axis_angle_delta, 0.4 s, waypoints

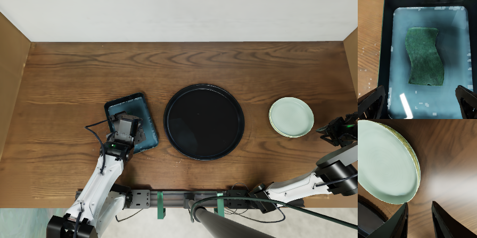R 246 -523 106, 21 25 -95, -76 -56 -31, 29. L 252 247 94, 49 21 -85, 35 -94 -3, 84. Camera 36 35 922, 31 0 -95, 0 -100 0

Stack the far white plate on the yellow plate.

right position: 0.4 -0.7 1.7; rotation: -0.80 -0.60 0.05 3.6; gripper: 2.9
left position: 0.7 -0.4 1.4; rotation: -0.24 -0.97 -0.01 2.2; gripper: 8.4
